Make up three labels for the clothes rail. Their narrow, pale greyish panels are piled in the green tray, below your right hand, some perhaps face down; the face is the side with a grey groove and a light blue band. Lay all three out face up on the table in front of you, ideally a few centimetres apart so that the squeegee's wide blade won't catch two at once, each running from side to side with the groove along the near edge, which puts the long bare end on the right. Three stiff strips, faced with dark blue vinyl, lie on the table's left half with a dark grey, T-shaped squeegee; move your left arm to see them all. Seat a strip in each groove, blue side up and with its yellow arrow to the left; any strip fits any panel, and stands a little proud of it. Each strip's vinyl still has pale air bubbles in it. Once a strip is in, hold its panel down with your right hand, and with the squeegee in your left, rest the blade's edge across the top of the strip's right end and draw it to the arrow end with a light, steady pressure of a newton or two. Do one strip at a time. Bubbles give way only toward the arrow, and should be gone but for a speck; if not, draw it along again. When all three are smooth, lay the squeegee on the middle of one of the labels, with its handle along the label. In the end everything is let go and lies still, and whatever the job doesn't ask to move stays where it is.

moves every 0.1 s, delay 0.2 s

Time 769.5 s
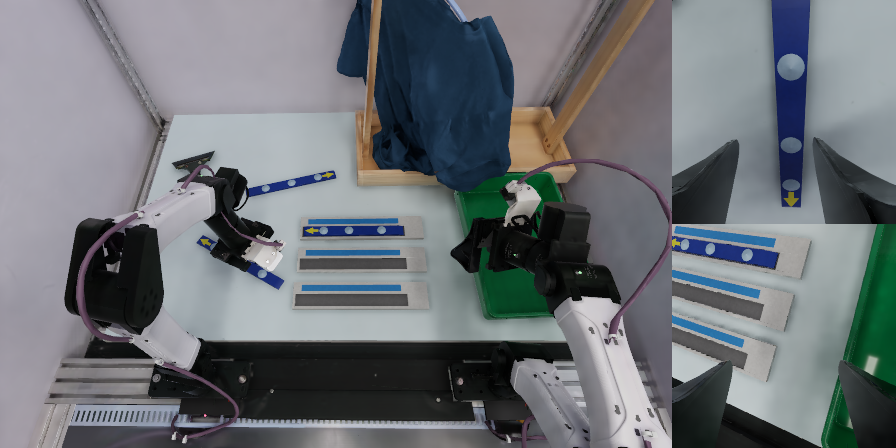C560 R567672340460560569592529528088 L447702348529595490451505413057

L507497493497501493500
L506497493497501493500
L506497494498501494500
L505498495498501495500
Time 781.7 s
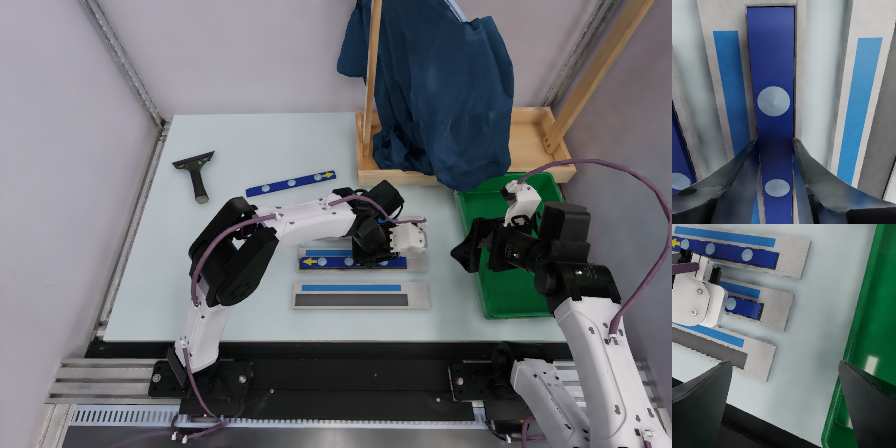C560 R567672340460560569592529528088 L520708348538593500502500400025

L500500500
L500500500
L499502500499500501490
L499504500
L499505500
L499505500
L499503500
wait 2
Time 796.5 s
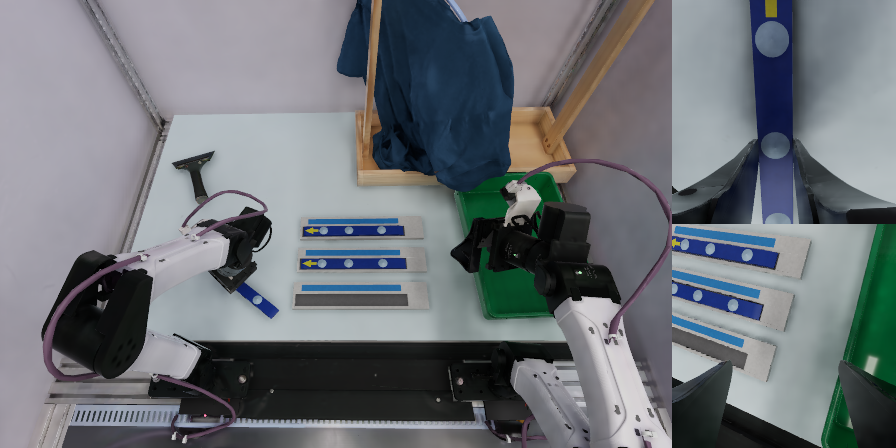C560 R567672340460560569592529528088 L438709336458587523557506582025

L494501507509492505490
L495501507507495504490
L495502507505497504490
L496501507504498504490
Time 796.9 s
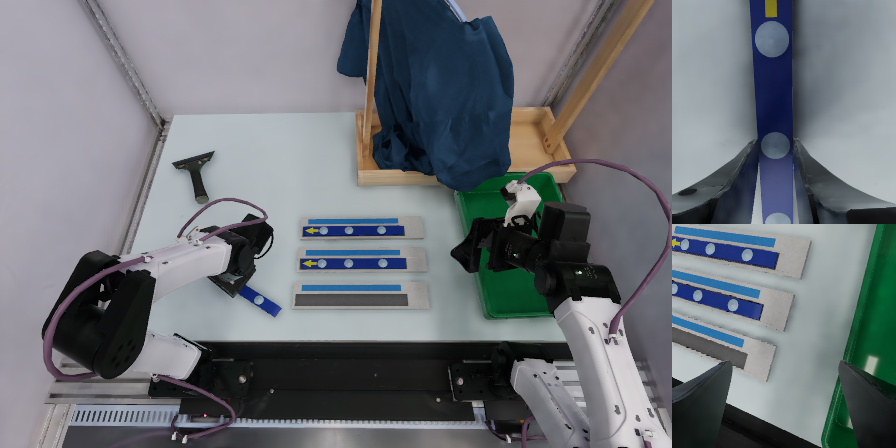C560 R567672340460560569592529528088 L438710335455586525551502586025

L496500506503499504490
L497500505502499504490
L496499505502499504490
L496499504501500504490
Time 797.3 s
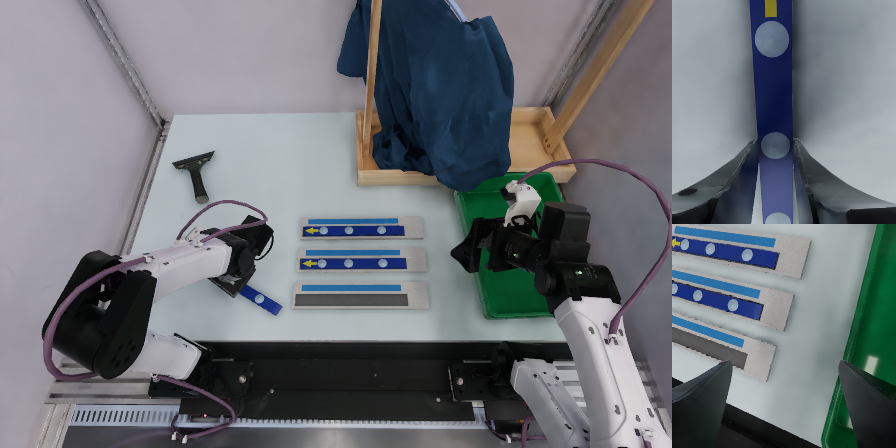C560 R567672340460560569592529528088 L437711336454585526550500587025

L496499504501500504490
L497499504501500504490
L498498504501500503490
L499498504
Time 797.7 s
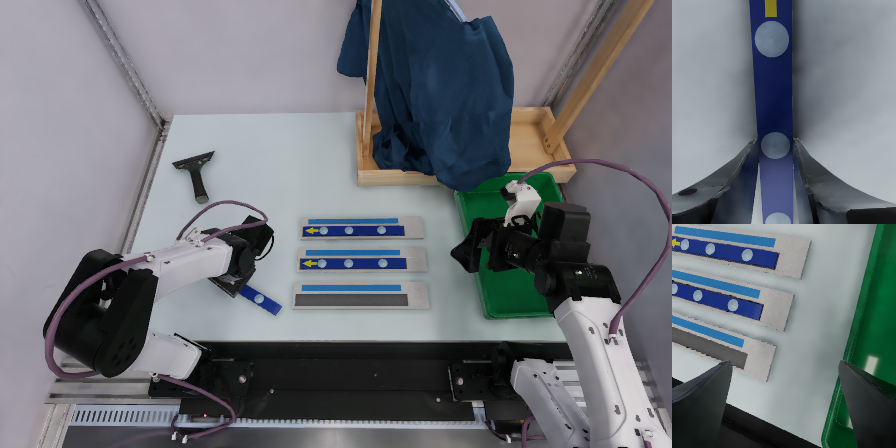C560 R567672340460560569592529528088 L437711336452584526549501587025

L500497504
L500497504
L500497504
L500497504
L500498503
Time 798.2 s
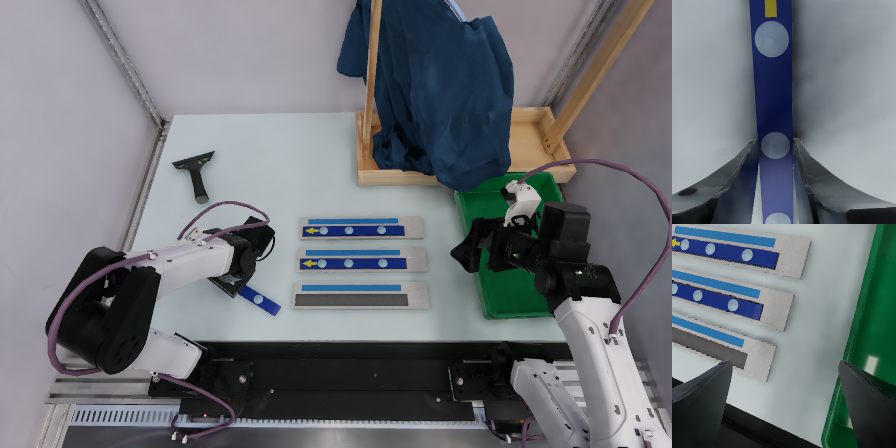C560 R567672340460560569592529528088 L436711336451583526549502587025

L501499502
hold
hold
L501500500500500499532
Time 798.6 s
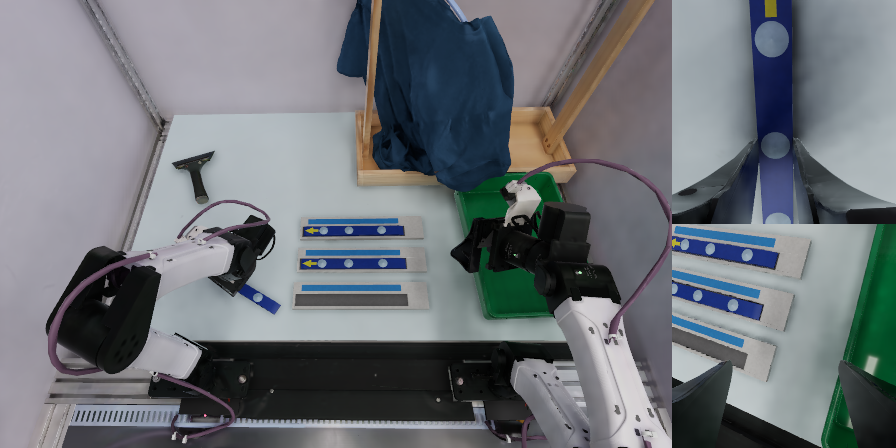C560 R567672340460560569592529528088 L436711337451583527549501587025

L501500499500500499532
L501500499500500499531
hold
hold
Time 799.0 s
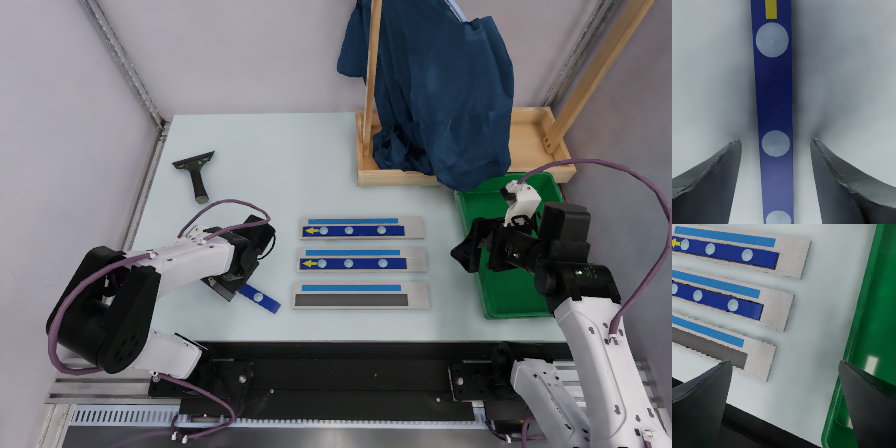C560 R567672340460560569592529528088 L436711337451583527549501587056

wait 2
L501499500
L501497501502500500500
L500493503504500500500
L500489505506500500500
L500485507508500501500
L499484507509500502500
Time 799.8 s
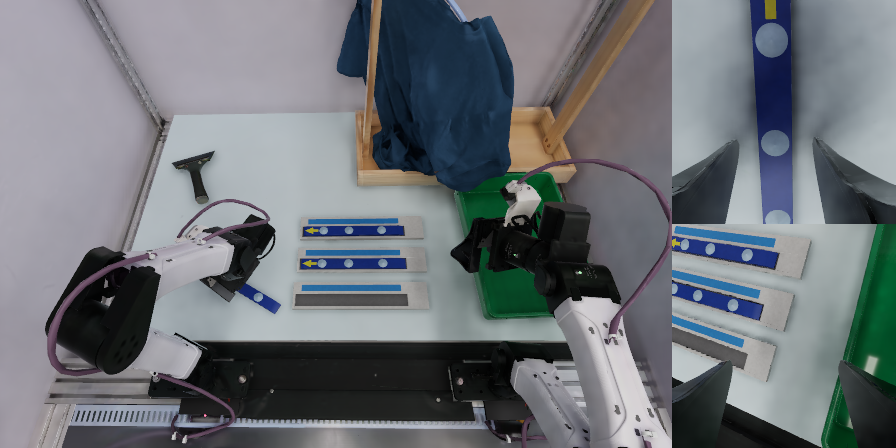C560 R567672340460560569592529528088 L436710338451583528549499587057

L500485505505500499500
L500486503500500495500
L502488499493500489500
L506491495487501484500
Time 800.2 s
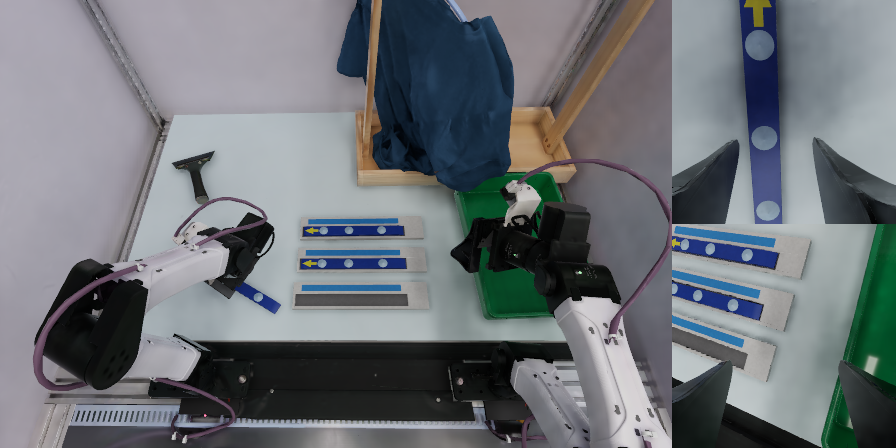C560 R567672340460560569592529528088 L437706339453581534549493587057

L509495490482503480500
L513497486480506478500
L516498484479507476500
L517498482478508476500
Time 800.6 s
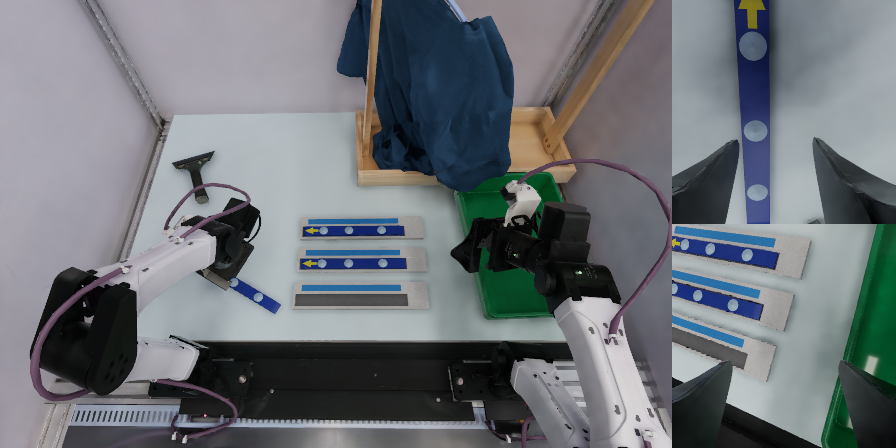C560 R567672340460560569592529528088 L437702341463589528545491589057

L518499482478508476500
L518499482478507476500
L516499483481507480500
L515499484485506483500
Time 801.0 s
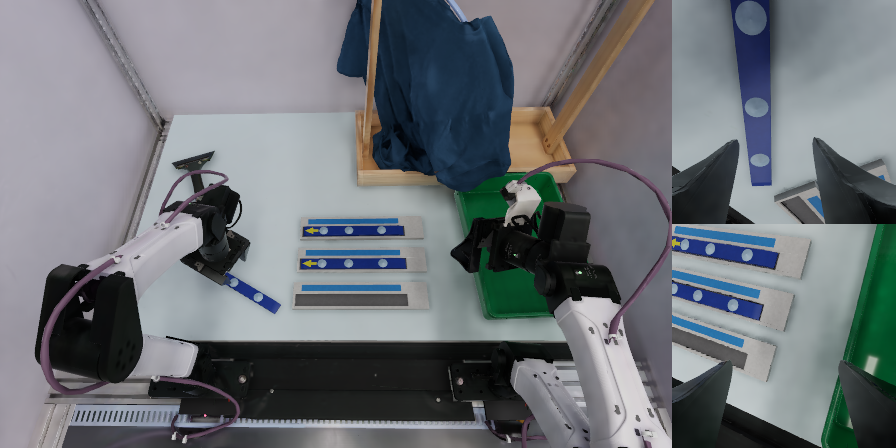C560 R567672340460560569592529528088 L440701340483598514545495589057

L512499486489520489500
L509499489491534493500
L507500492493553496500
L505501493494567497500
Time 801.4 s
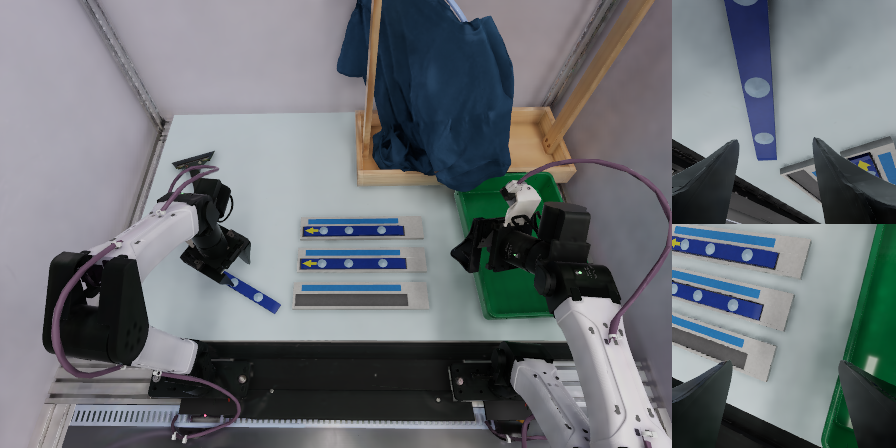C560 R567672340460560569592529528088 L442700338496600503554500584057

L504501492495577497500
L504500492495582498500
L502500493496585498500
L502501494496586498500
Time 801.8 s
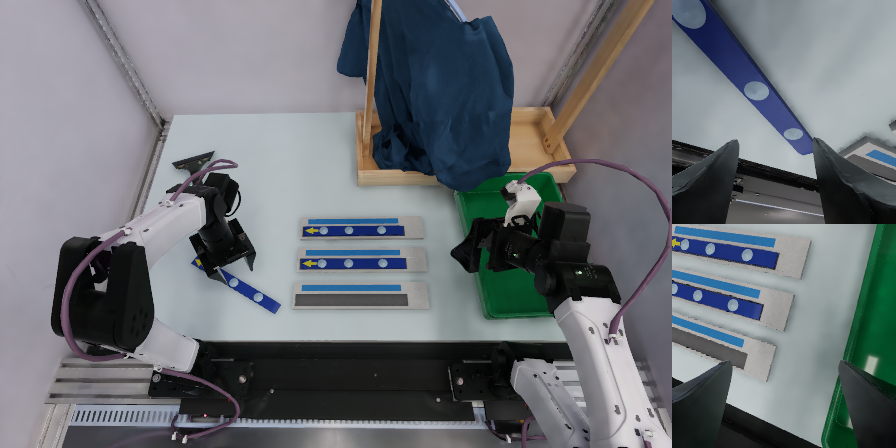C560 R567672340460560569592529528088 L443701337497600502589502546057

L500501495495586498500
L500501496495586499500
L501502497495586499500
L501502497495586499500
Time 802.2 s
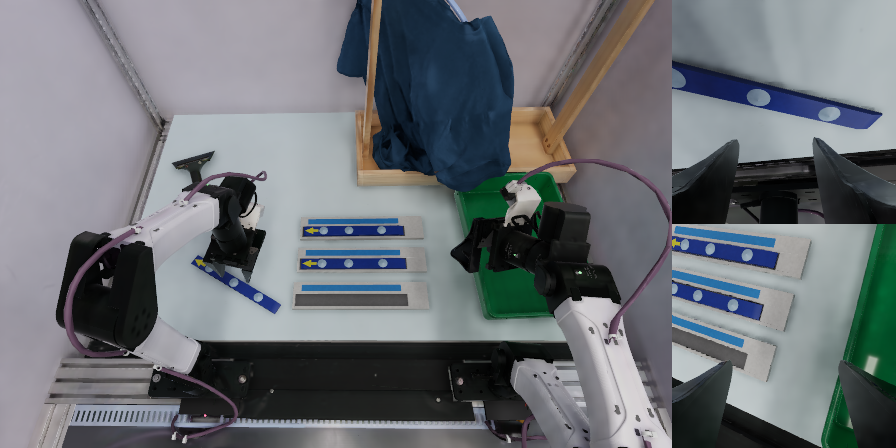C560 R567672340460560569592529528088 L443700336497600502596504471057

L501502496495586499500
L500503493495586499500
L500502492495586499500
L501503492495586499500
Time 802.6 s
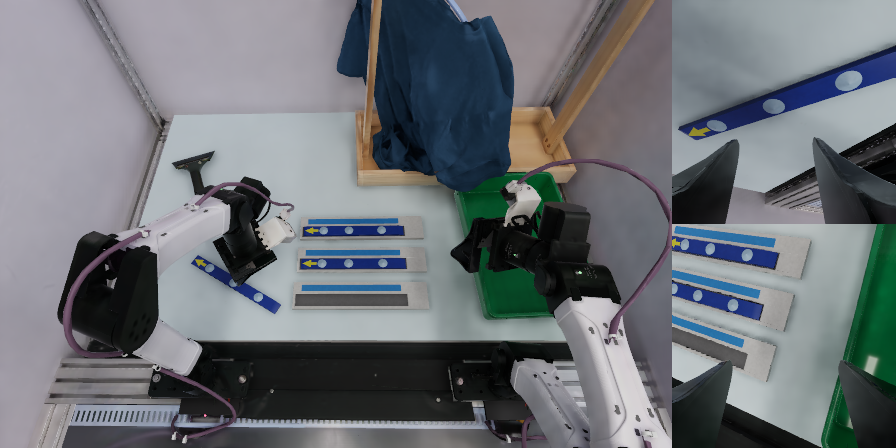C560 R567672340460560569592529528088 L443700337497600502548503412057

L502503493495574499500
L503504493495562499500
L505505491495542497500
L506506489494527495500
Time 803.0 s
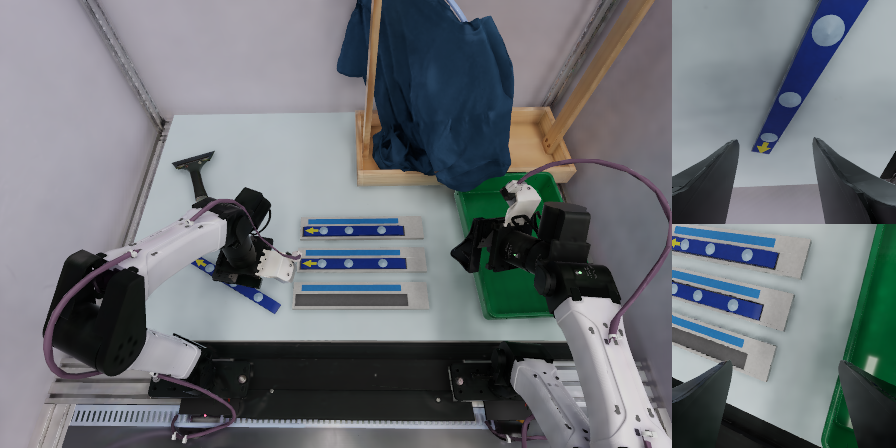C560 R567672340460560569592529528088 L442699338497600504471503404057

L509507485492516489500
L512508483491510483500
L514508481489507479500
L515507480489505478500
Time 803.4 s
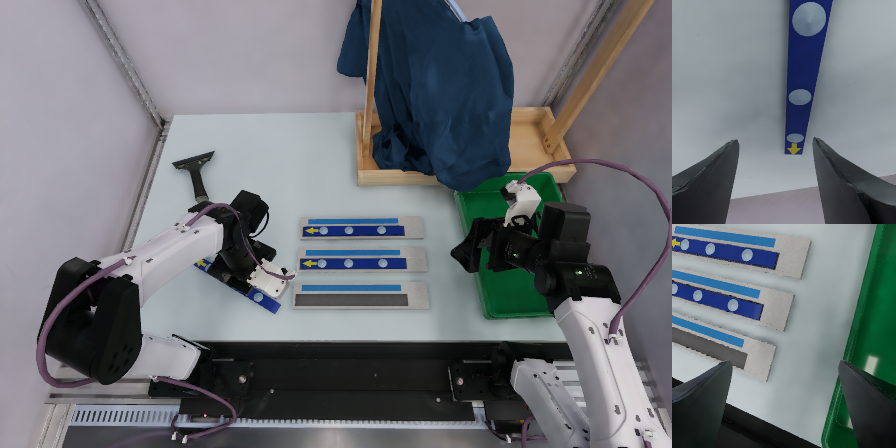C560 R567672340460560569592529528088 L443699338502600503452503412057

L517507480490505479500
L518507479490505479500
L519506478490505478500
L517505480491504481500
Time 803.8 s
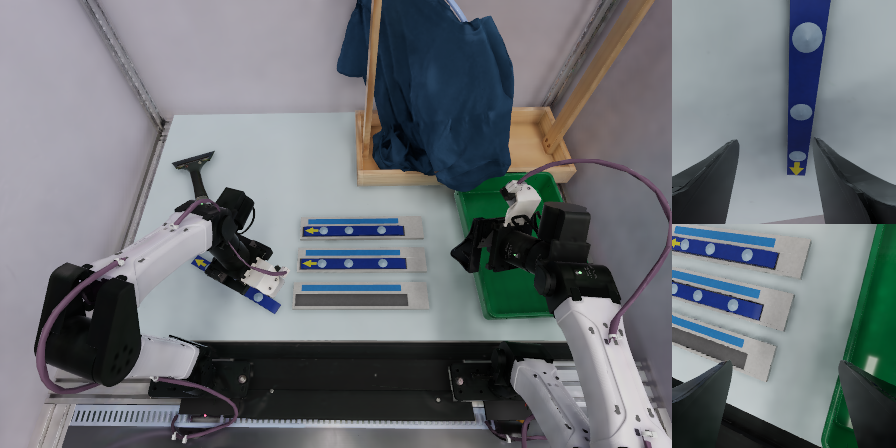C560 R567672340460560569592529528088 L445700337516599499452507412057

L516504481491504483500
L515504481492504485500
L513504482492503488500
L510504483493503490500
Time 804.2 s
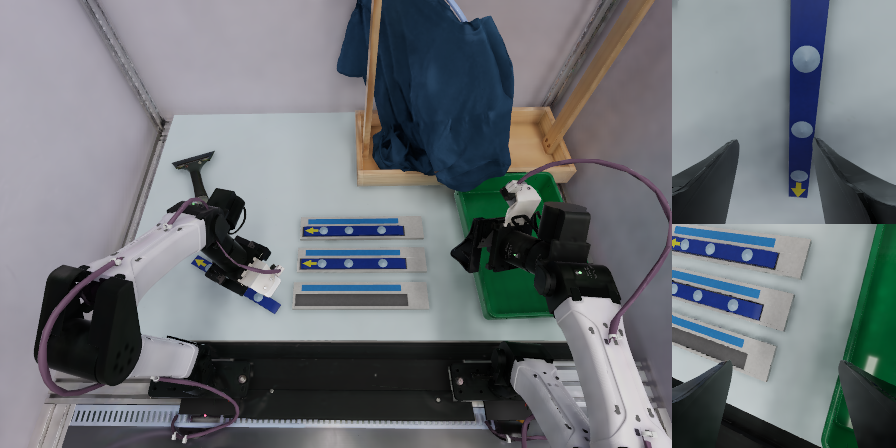C560 R567672340460560569592529528088 L447700336529595495452510413057

L509504483493503492500
L508504484493502493500
L507505484493502494500
L506504486494501495500
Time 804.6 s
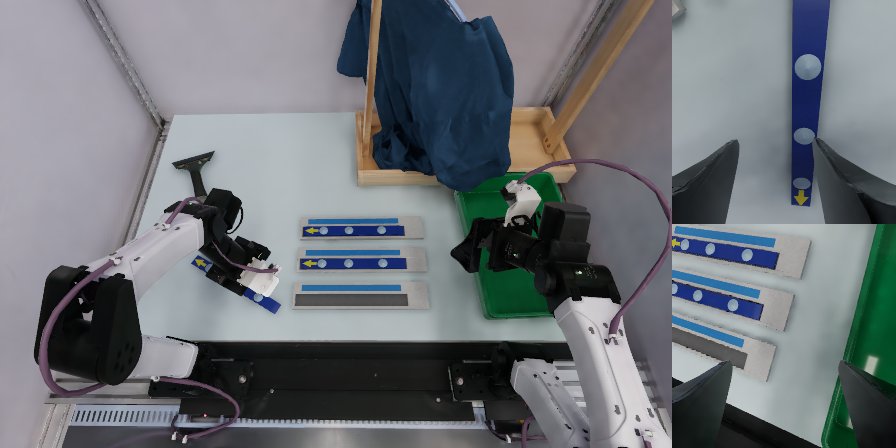C560 R567672340460560569592529528088 L448700336533594494451511413057

L505503490496501496500
L503501494498500497500
L502500498
hold
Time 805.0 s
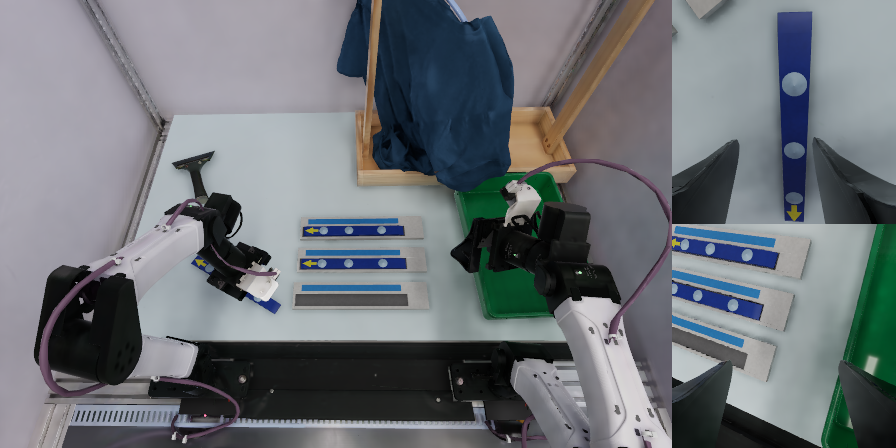C560 R567672340460560569592529528088 L450701332537592489450509414057

hold
hold
hold
hold
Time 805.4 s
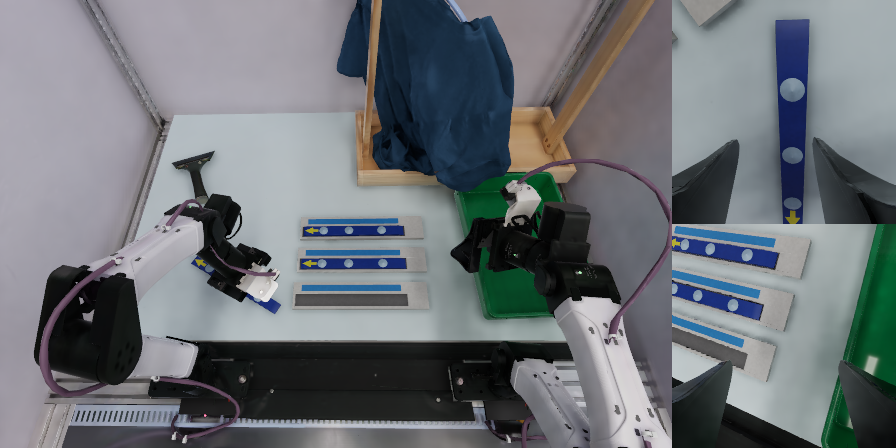C560 R567672340460560569592529528088 L450701331538592488451509413057

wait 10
L498507500499500502500
L497513498498500503500
L496518497496500504500
L495521496495500504500
L495521497495499504500
L495518498496499503500
L496515498497499503500
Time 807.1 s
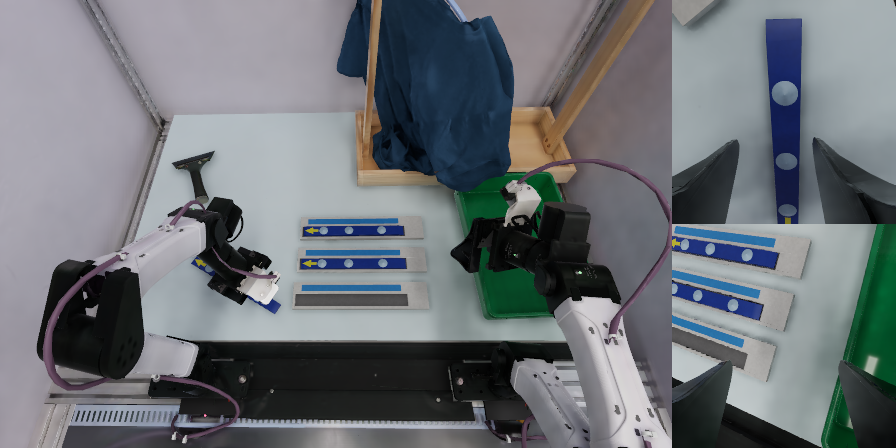C560 R567672340460560569592529528088 L449705330536592486450506413057

L496513499497499503500
L496514498496499504500
L496514498495499504500
L496513497495499504500
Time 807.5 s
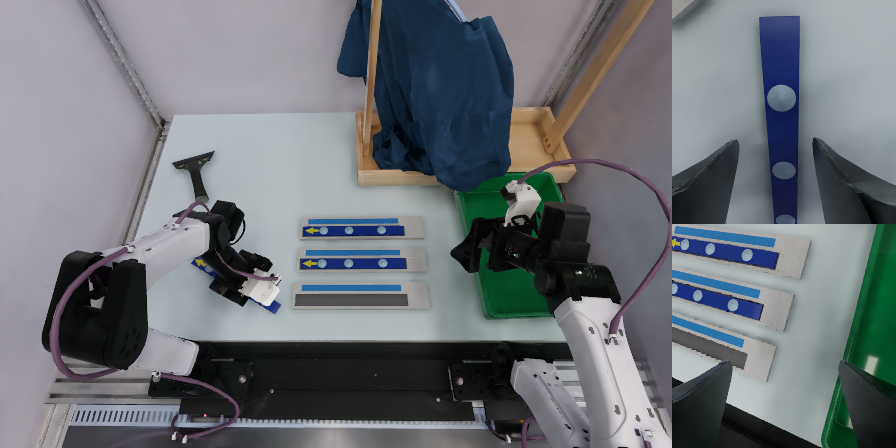C560 R567672340460560569592529528088 L449708330535592484450504413057

L497510497496499503500
L497507498498499502500
L498506498
L498506498
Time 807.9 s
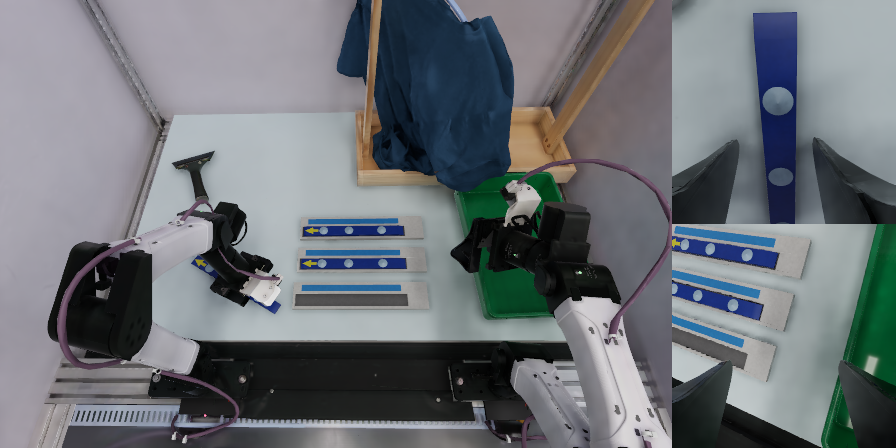C560 R567672340460560569592529528088 L448710330534592482451501413057

L498505498498499502500
L497505498498499502500
L498505498
L498504498
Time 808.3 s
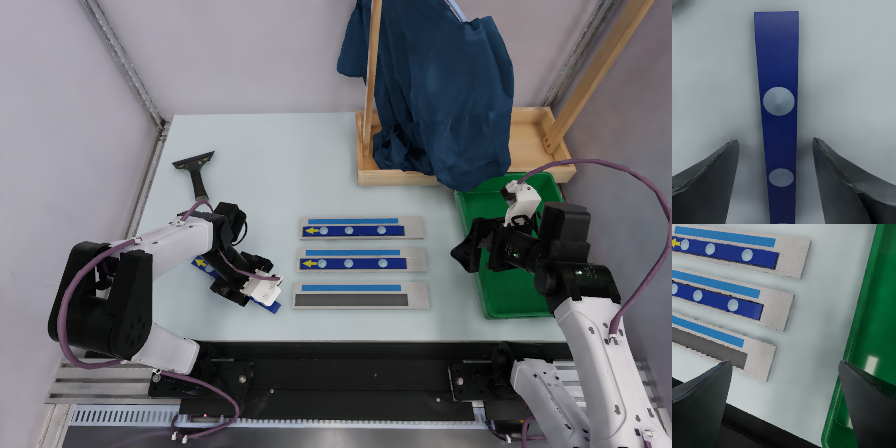C560 R567672340460560569592529528088 L448711330533593482451501413057

L499502498
hold
hold
hold
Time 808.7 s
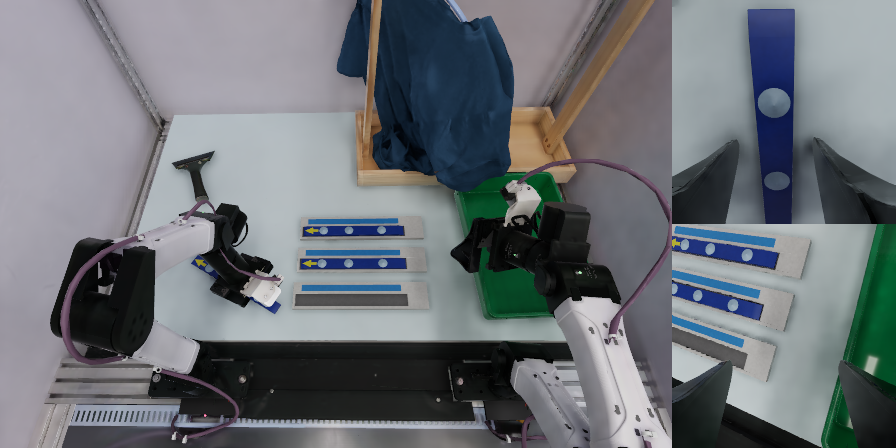C560 R567672340460560569592529528088 L448712330532593481452499412057

hold
L500499500500500500460
L500499500500500500460
L500499500500500500460
L500499500500500500475
L500499500500500500475
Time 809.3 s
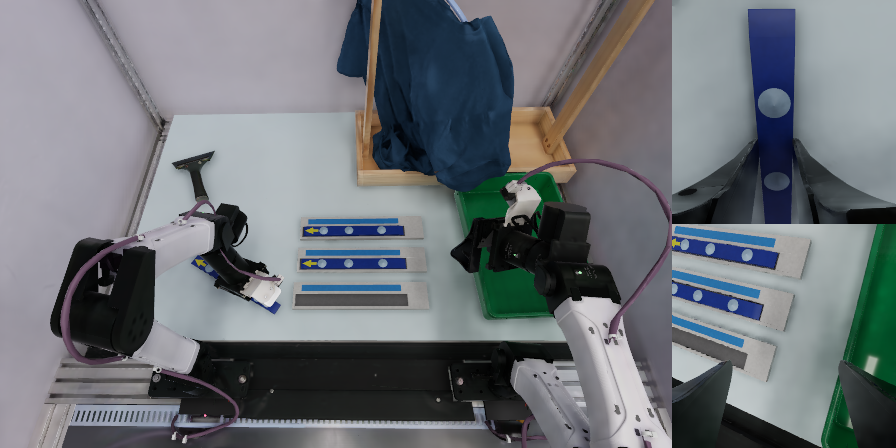C560 R567672340460560569592529528088 L448712330532593481452499412025

L500499500500500500475
L501497502501500499490
L502494503503500498490
L504487506506500496490
L505480509510500494490
L509474510513501492490
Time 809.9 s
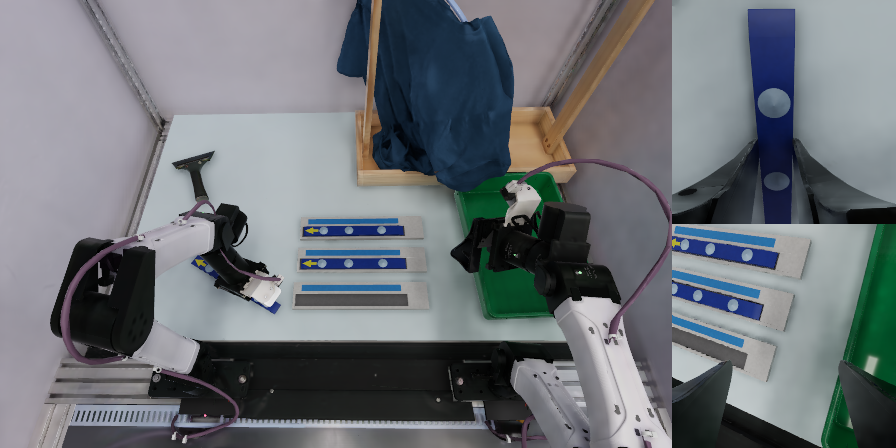C560 R567672340460560569592529528088 L448712330532593481452499412025

L513471509514501491490
L525472500509498492490
L535474493504495493490
L533482490500495494490
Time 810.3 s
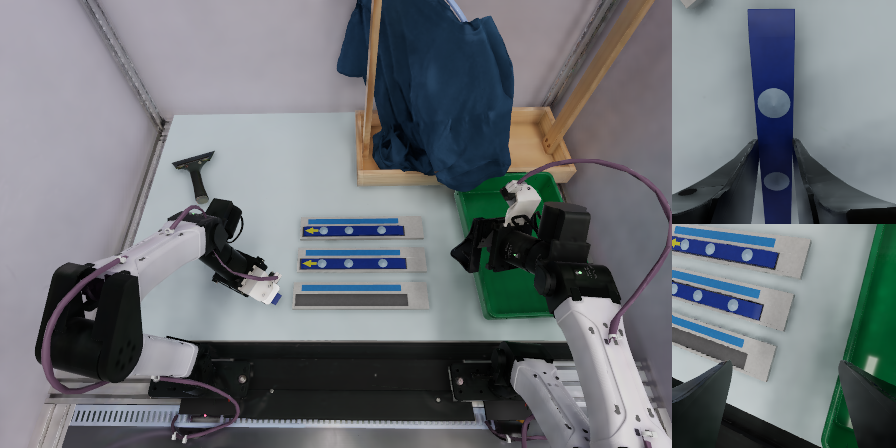C560 R567672340460560569592529528088 L449704334536593496452515413025

L536486490497492495490
L538488492496489496490
L546486493497488497490
L552486499499487497490
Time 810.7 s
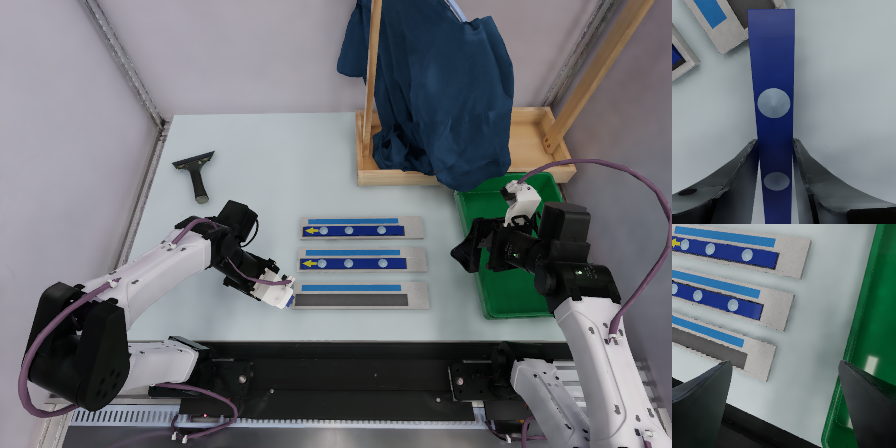C560 R567672340460560569592529528088 L458701329537593495454514412025

L553486507501484497490
L554490511501483497490
L540492513501486497490
L541491514502486496490
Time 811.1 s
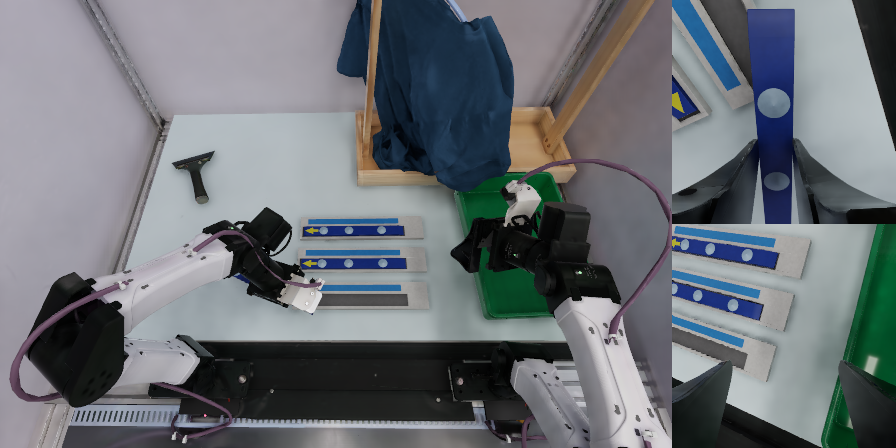C560 R567672340460560569592529528088 L471699324537593492460508409025

L545490514502487496490
L554490512502487496490
L546491511503490495490
L546491511503489495490
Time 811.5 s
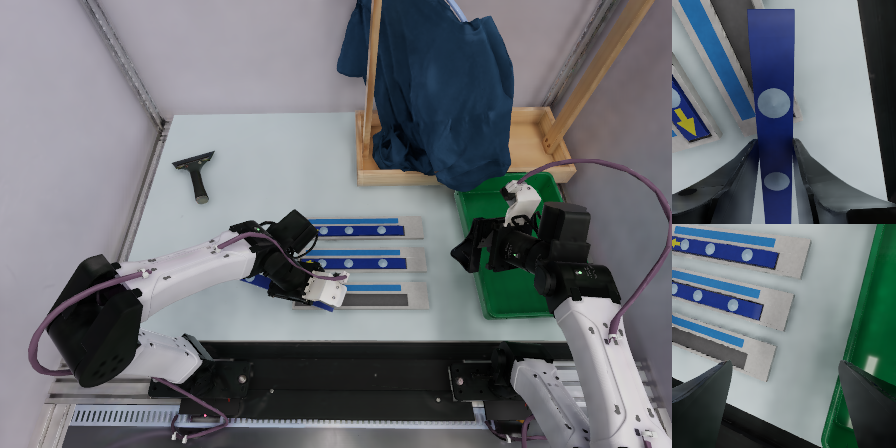C560 R567672340460560569592529528088 L483699324535593493470504405025

L547491511502488495490
L555491511502488495490
L561494509501487495490
L558496508501486495490
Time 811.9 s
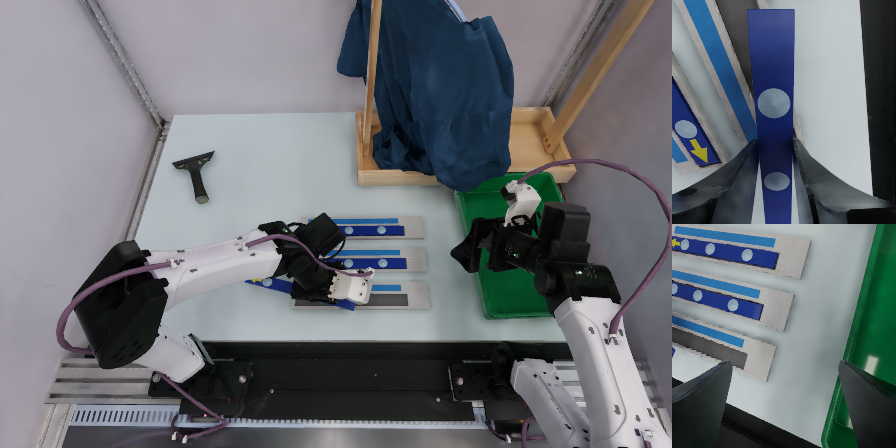C560 R567672340460560569592529528088 L492700323535594494478503403025

L551495509501487495490
L546496509501487494490
L540497509501488494490
L538497509502489494490
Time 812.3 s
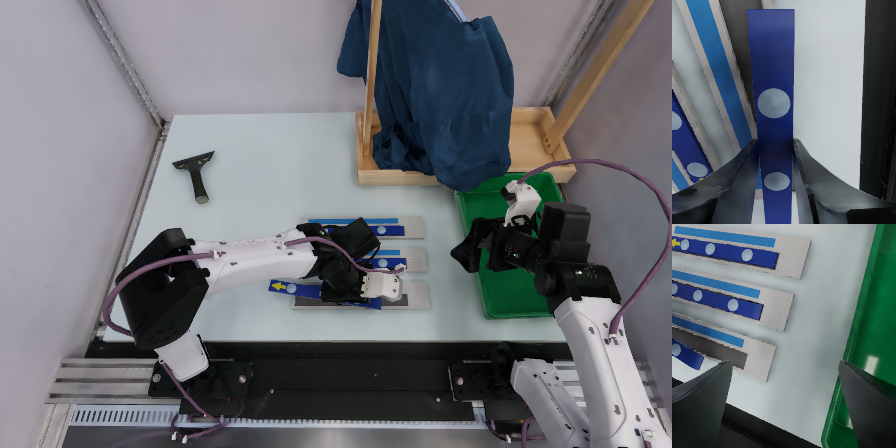C560 R567672340460560569592529528088 L505701323534594495487500401025

L536497509502491494490
L530494509503494494490
L527494509503495494490
L524495509503496494490
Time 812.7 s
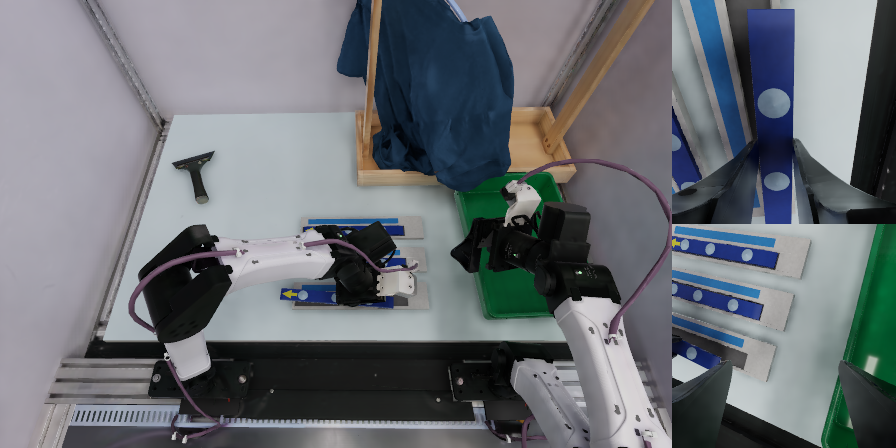C560 R567672340460560569592529528088 L512704322533594497497497400025

L525497509503497494490
L525498509504498494490
L525497509504498493490
L523496509504499493490
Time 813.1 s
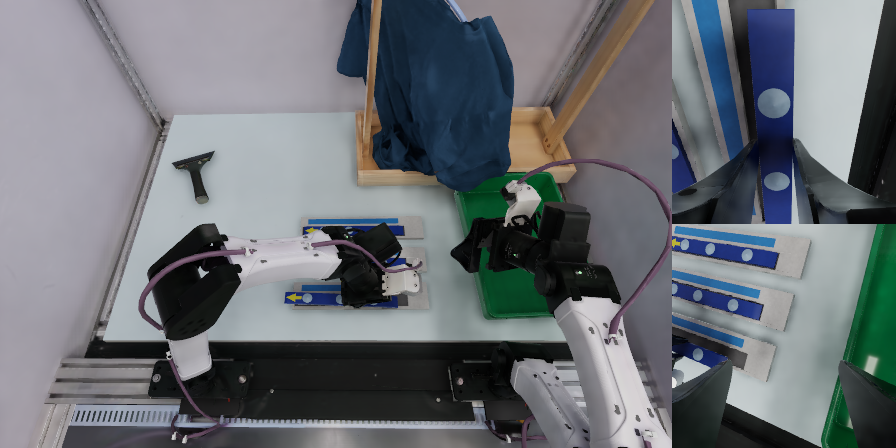C560 R567672340460560569592529528088 L513705322533594497500496400025

L522496510504499493490
L520495510504499493490
L520494510504500493490
L519493509504500493490
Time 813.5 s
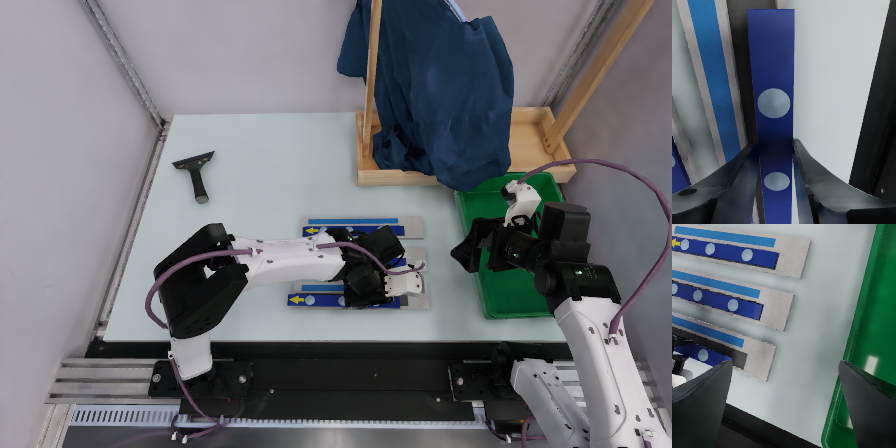C560 R567672340460560569592529528088 L514706322533594497501496400025

L518493509504500494490
L518493509504500494490
L517493509504500494490
L516493508504500494490
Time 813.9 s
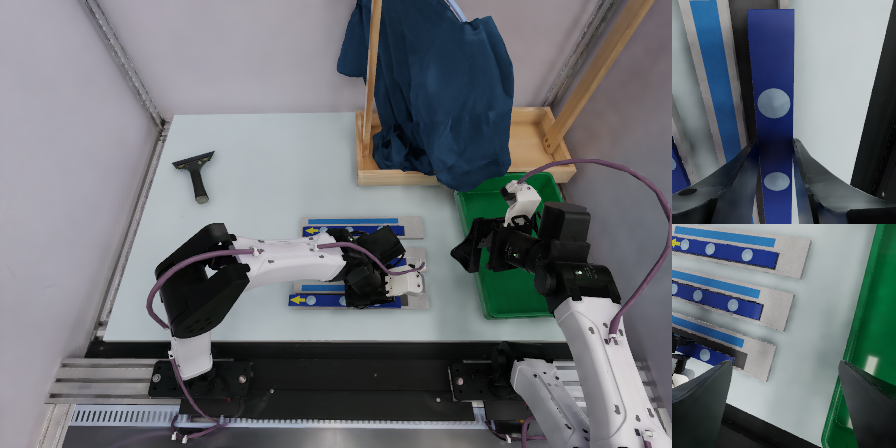C560 R567672340460560569592529528088 L515706323534594497502497400025

L512494506503500496490
L507497503502500497490
L503499501
hold
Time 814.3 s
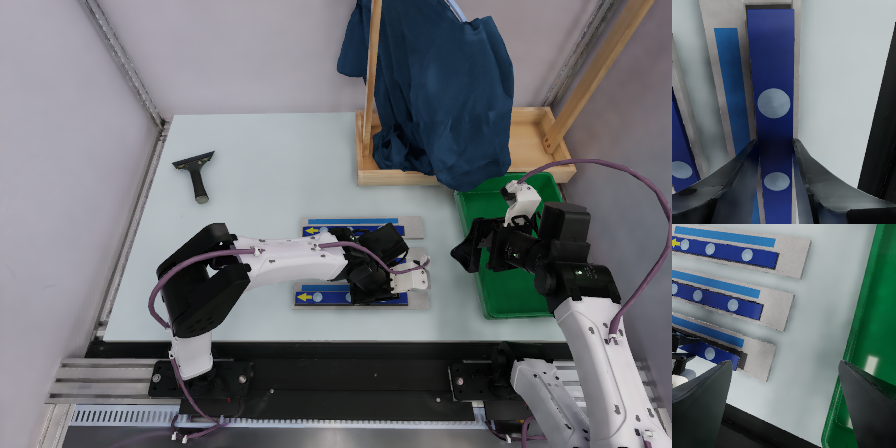C560 R567672340460560569592529528088 L519705325538592500502500400025

L497501499
L497501499
L497501499
L497501499
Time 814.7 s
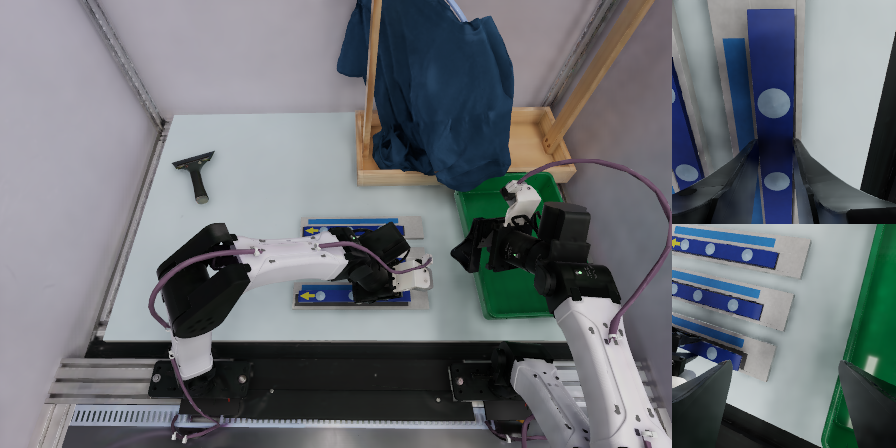C560 R567672340460560569592529528088 L520705325540592501502501400025

L497502499
L497501498
L497501498
L497501499
L497501499
L497501499
L497501498
L497501499
L497501499
L498500499
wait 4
L500501500
L500502500
L500505501500500501490
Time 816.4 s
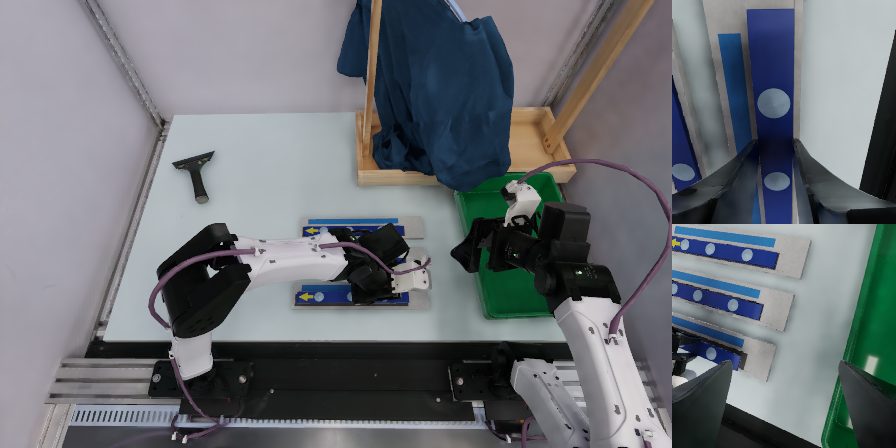C560 R567672340460560569592529528088 L519705325539592501502500400025

L500507502
L501507502
L501508502
L502508502
L502507503
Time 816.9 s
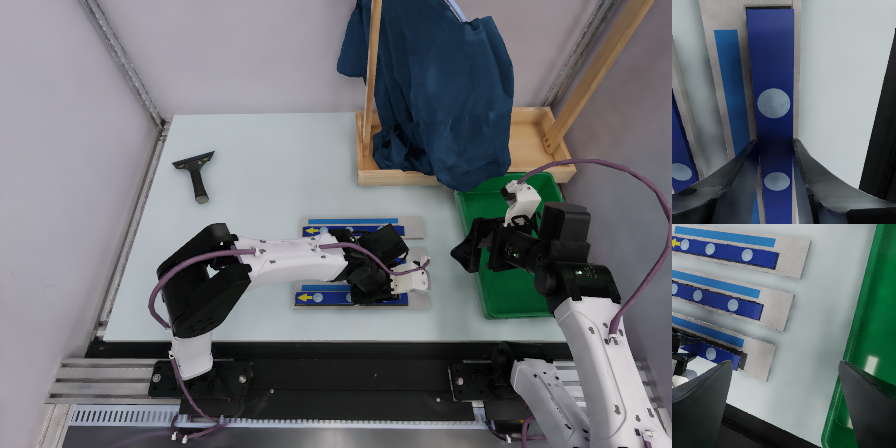C560 R567672340460560569592529528088 L519706324538593500502500400025

L503506503
L503506503
L503506503
L503506503
L503506503
L503504502
L503502501
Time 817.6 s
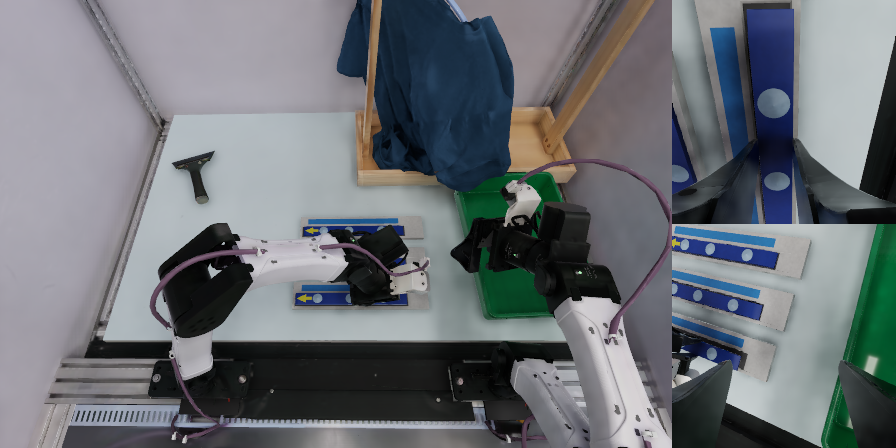C560 R567672340460560569592529528088 L518707324537593500502500400025

L502500501
hold
hold
hold
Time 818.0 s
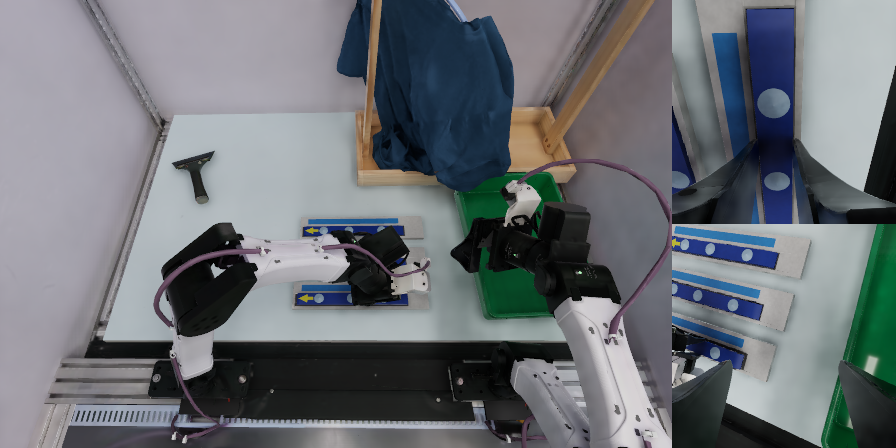C560 R567672340460560569592529528088 L519708325538592501502500400025

hold
L499501499
L499502499499500501490
L498504499
L498505499499500502490
L498505499
L499505499
